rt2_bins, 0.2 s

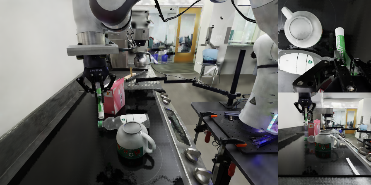R 696 72 184, -7 22 -97, 98 20 -2, 16. Camera 573 511 403, -3 -91 -40, -100 4 0

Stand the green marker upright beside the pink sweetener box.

0 120 110 131 110 124 135 255
